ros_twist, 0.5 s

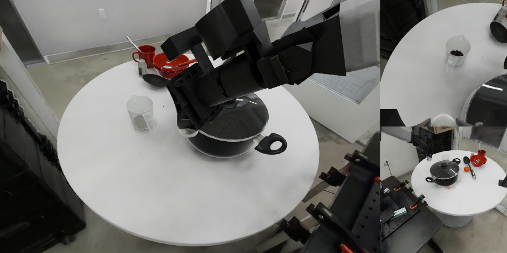R 501 151 176, 70 18 -69, 25 -97 -1, 37. Camera 294 350 459, 49 -49 -72, -66 -75 6

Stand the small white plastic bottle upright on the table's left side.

twist: {linear: {x: 0.013, y: 0.176, z: -0.170}, angular: {x: 0.00, y: -0.01, z: 0.36}}
gripper: {position: 0.033}
